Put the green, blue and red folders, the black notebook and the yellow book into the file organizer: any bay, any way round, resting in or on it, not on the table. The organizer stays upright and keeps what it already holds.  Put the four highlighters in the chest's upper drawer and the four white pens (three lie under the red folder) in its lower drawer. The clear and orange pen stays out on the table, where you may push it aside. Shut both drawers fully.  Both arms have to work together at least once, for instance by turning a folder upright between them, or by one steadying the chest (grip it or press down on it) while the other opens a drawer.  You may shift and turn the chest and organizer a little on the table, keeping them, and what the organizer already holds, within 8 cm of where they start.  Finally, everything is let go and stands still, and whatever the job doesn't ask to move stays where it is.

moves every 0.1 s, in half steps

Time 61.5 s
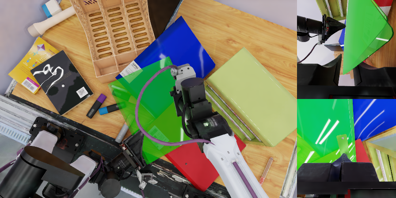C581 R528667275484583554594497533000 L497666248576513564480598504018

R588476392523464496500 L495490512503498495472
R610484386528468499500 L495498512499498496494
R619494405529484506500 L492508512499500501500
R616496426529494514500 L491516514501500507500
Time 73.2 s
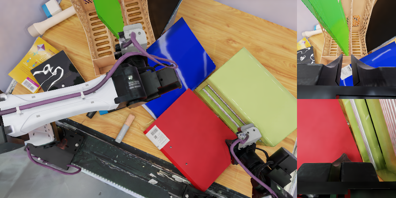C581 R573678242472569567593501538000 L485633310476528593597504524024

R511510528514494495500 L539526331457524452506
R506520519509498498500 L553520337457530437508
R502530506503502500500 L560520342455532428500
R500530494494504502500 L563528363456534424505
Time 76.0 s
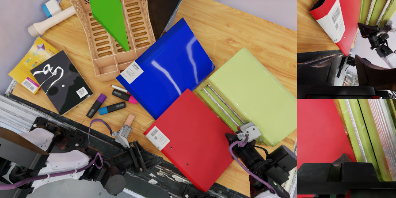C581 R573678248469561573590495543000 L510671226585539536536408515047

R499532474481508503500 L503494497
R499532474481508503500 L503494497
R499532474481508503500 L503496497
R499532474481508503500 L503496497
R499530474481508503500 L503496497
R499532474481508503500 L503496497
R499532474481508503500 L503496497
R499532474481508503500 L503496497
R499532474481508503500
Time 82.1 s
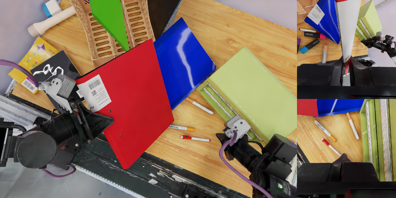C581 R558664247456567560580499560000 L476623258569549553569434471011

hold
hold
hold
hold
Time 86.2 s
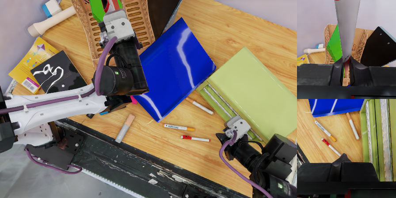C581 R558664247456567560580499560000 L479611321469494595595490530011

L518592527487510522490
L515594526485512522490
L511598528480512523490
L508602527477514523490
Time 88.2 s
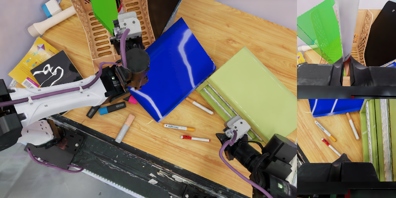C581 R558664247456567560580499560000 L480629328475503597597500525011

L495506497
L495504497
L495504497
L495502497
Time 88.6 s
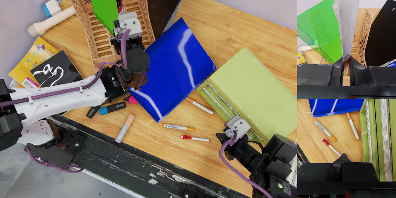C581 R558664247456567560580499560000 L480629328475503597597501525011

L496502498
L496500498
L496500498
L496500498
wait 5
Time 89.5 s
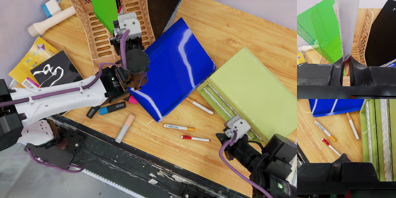C581 R558664247456567560580499560000 L480629328475503597597500525011

hold
hold
hold
hold
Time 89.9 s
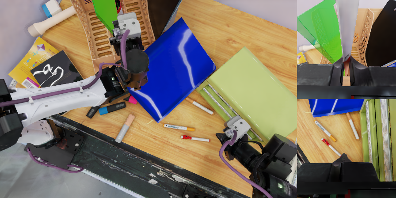C581 R558664247456567560580499560000 L480629328474503596597501526011

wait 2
L498518504495502494490
L497538508491502490490
L492546512489502488490
L490546519488504487490
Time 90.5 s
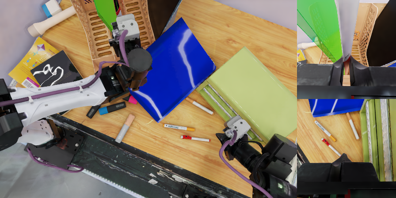C581 R558664247456567560580499560000 L478633328473506596596499527011

L490538522490504485490
L492536521491504487490
L496522514494504490490
L502512509496504493490
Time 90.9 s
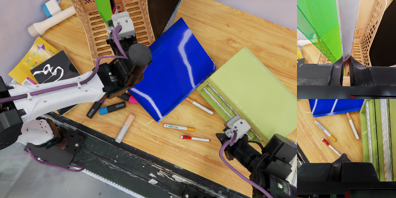C581 R558664247456567560580499560000 L476637330473510596596498528011

L504508507498504494520
L502506509498504494520
L504506507498504494518
L505506506498504494500
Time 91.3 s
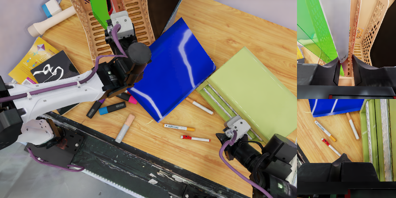C581 R558664247456567560580499560000 L476638331472511595596497529029

L508506503498506494500
L510502502499506496500
L510500502499504496500
L507498502
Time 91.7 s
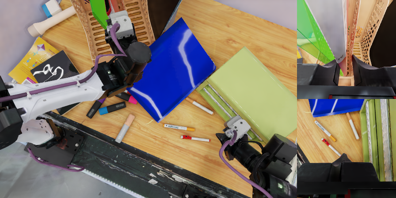C581 R558664247456567560580499560000 L476639331474512596596496527029

L504498502
L503494500
L501492501
L501492501
L501492501
L501492501
L501492501
L501494501
R496496520516490488514 L500496473500498503500
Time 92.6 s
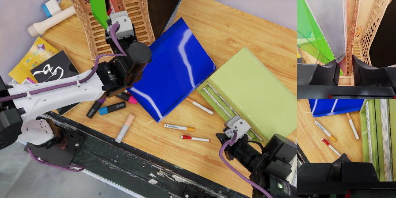C581 R558664248456567560580499560000 L476639331474513596596496526029

R492492539530478476509 L498498443498494504500
R481490554544466466515 L505496412492504509500
R477492558553458458506 L513492392489516512500
R472492562561454454517 L499510399478540520491
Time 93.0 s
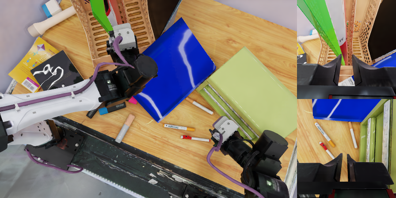C581 R553664253452562562568481571017 L479638320480516597598499521028

R469488565567450449512 L474532414466556528490
R468484566570448449518 L465564427454566533488
R468484566571448447511 L474586432447570539494
R469486565570448449518 L502594439441572539492
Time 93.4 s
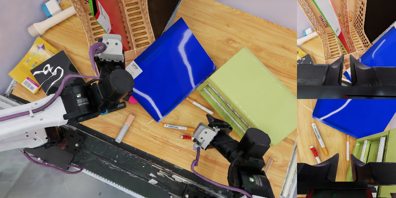C581 R546664260446555564541450576037 L475639310505531595600506492016

R467490562570448449512 L513604440440572540495
R465488560570448449519 L522604440438574539494
R460488557570446449512 L526596439440574535500
R459490553565448453518 L533582441440574529500
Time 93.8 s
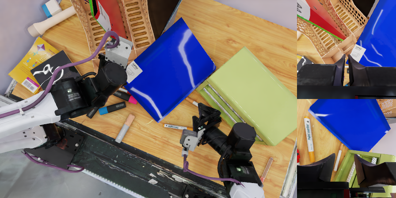C581 R539666267441550563508426567059 L476650303525558578590514460008

R459492550562448455511 L543568443442574522500
R462494542553456463514 L552558451445572520500
R465490536546462470507 L552560453447570518500
R470484535541468477510 L550560466454560514492
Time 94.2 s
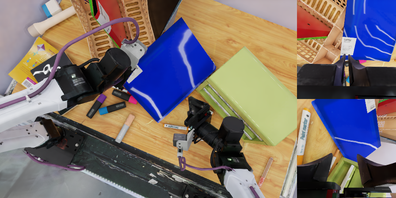C581 R534670271436550559483417552074 L482657298539577551574507433005

R472480535537470481506 L548558479463550509492
R483478532528480489505 L539562489480532505500
R489474526522488494500 L530564497492518500500
R493472519517494498500 L521562500499510499500
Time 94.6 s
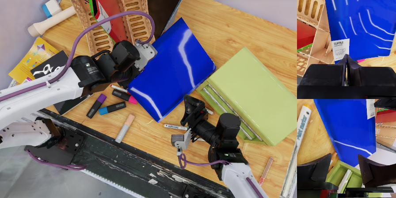C581 R532671273434549557474414545079 L486664298541583537565502424000

R495474515513496499500 L516566499500506497500
R496478514510496499500 L507574493499506501500
R496478514510496499500 L503576492499506501500
R496478514510496499500 L499574490497506503500
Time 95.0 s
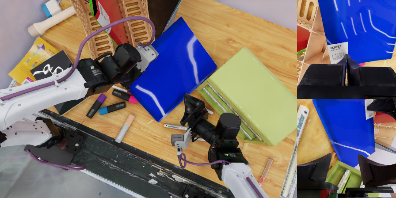C581 R532670274434549557474414543079 L488669298544582537564501423000

R497482511510496499500 L490586485494506508500
R498486507507498499500 L484584482492504512500
R498492504 L477580480492504515500
R500494503 L469578480492502518500
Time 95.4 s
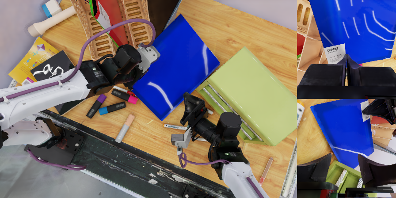C581 R531668275433547558473413540079 L491670299549579537562498422000

R500494503 L464576481492502521500
R500496503 L464576481492500521500
L461576481493500522500
L461576481493500522500
L461576481493500522500
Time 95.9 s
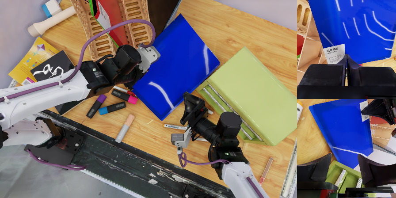C581 R531668275433547558473412539079 L492670299549579537562498422000

L461574481492500524500
L461574481492500524500
L461574481492500524500
L461574481492500524500
L461574481492500524500
R500500500 L500500500500500500500
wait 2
L499504499
L499504499
L497504500
L497504500
L497504500
L497504500
L499504501
R501510507503500500500 L500510500
R499520517508502500500 L501516501
R498540518506502500500 L500516500
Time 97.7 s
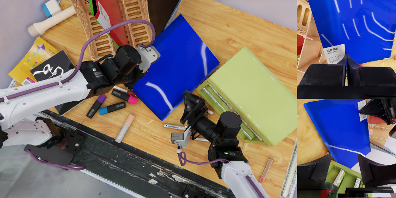C581 R531667277433544560473411536079 L492670299550579537562498422000

R494562514497504500500 L499518499
R485560510491504502500 L497518500
R479546513490506501500 L499518501
R469520525497504503500 L500516500
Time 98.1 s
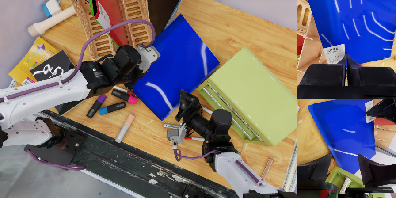C581 R528675279433546558472412537079 L492670299550579537562498422000

R462498539505502503500 L499518499
R471464539528498507494 L497518500
R475438533549494513493 L497518500
R484432512561492518485 L496518498
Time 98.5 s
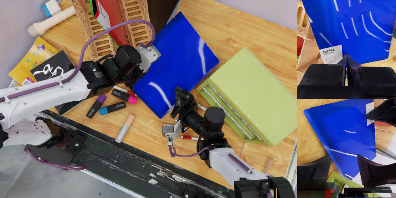C581 R525675282433542561473409533073 L493670299551578538562498422000

R489422497573490518489 L493518495
R485440498560490516487 L492516494
R478456506543492512493 L492516494
R465478521527494506494 L489516494497500505500
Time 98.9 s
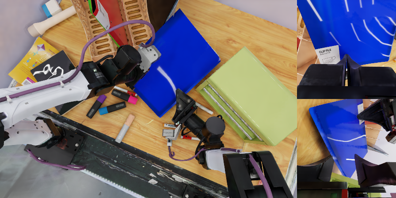C581 R525673283431526567479404516059 L493670300552577538562497421000

R453492528514494504500 L488514492495500507500
R437484537512492505495 L488514492495500507500
R428476543514490506500 L488514492495500507500
R446446529520490517487 L482516489495500510500
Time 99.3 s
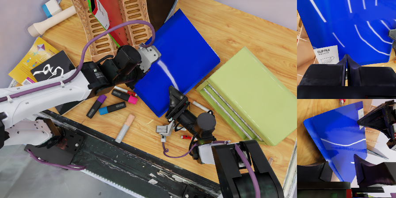C581 R517675286429526566479404515054 L493670299552577538562497421000

R465410521525490526489 L478518487494500511500
R483398517528494529485 L472484490497496508500
R488388516534494526492 L465450491502494506500
R488392516536494522460 L420434480513484496500
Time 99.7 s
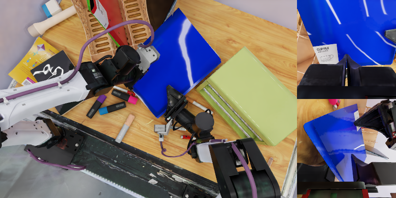C581 R515672287427520565486402514034 L491669298550578538562498422000

R493408517532496517460 L381422472526476485500
R496430514523498511472 L347430478522466483500
R504480510502502509494 L332446495511458488500
R505488509501502504494 L354450534498450494500
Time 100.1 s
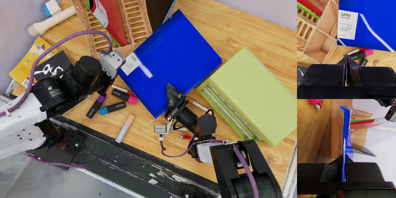C581 R514664288424510565489401503007 L466662295545572553575502434000

R505492509498502504494 L364456552486448499500
R510480499494502502494 L391464555482454500500
R516466491490504501494 L417452558485462498500
R527438479487512501494 L454438560495474494500
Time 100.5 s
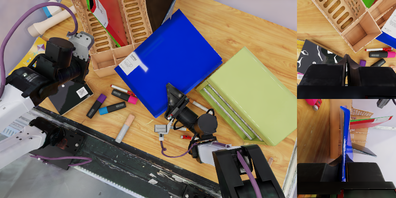C581 R514661287424511564490401506007 L444663303522581554592501460000

R535416467489520499494 L470434559500482492500
R535398452493532495494 L492440545506492492500
R534396448493542493494 L507444534512498489500
R537386448499550493494 L521446524513504488500
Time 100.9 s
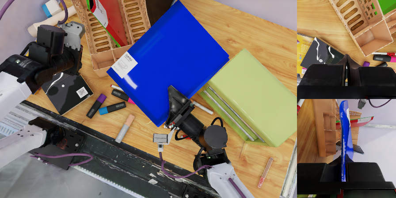C581 R513638279427508568493400504007 L439662307516584552595501469000

R544382453502554493494 L523444523516506488500
R547398463502552493494 L524444524516506488500
R530410471500542494494 L524444524516506488500
R508420479504526499494 L524444524516506488500
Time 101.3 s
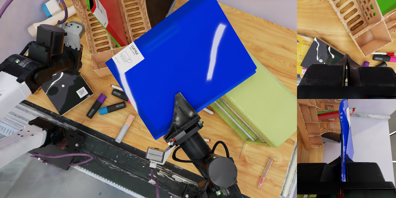C581 R515617270440502580494400498007 L440661308517583553595500468000

R501422486508516500494 L520448522515506490500
R507450496508512500494 L515460516512504492500
R508470503507510499494 L508478506506502495500
R511480506506508500494 L504494502
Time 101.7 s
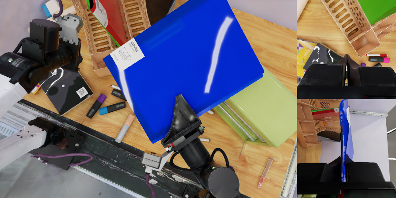C581 R515611268443501582494400497007 L442655310522579557594498466000

R508480506506506500494
R504478504508506500494
R504474504508504500494
R504474504508504500494
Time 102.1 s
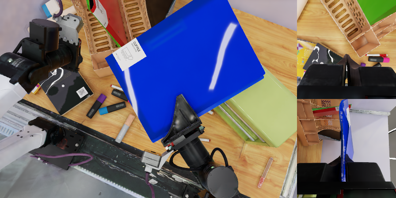C581 R515611269445502583494400498007 L442655310522579557594498466000

R503474503508502500494
R501482501508502500494
R501490501
R500494500
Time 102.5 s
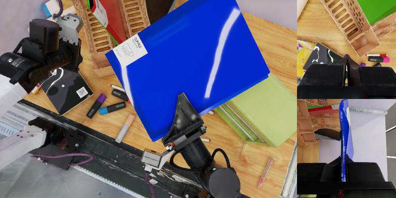C581 R516608269446499584494400495007 L442655310522579557594498466000

R499498501
R497504500
R497506500
R497508500
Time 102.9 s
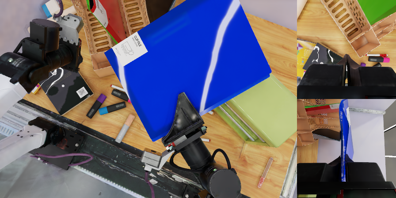C581 R516607269446497584494400493007 L442655310522579557594498466000

R499510501
R500510500
R500508500
R500508500
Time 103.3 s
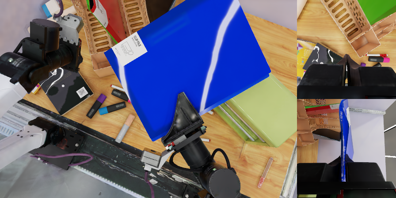C581 R516608269446497584494400493007 L442655310522579557594498466000

R500506500
R497502500486500518494
R494496502478502536494
R490486504473502548494
R486474505472502552494
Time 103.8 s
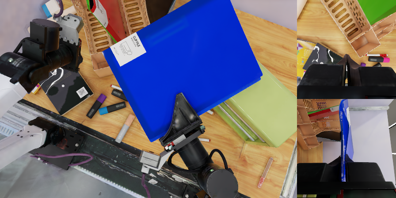C581 R514608269446497584506400501007 L442655310522579557594498466000

R485462508471504558494
R485458508470504562494
R484462509465504569494
R481466509460504573494
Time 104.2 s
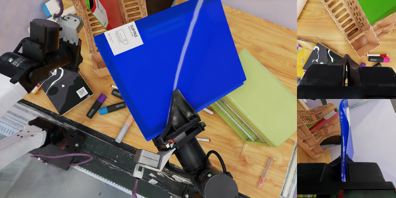C581 R511602270448492585534407512007 L442655310522579557594498466000

R482470510459502574494
R482472510459502574494
R484476512460502573494
R484480512460502573494
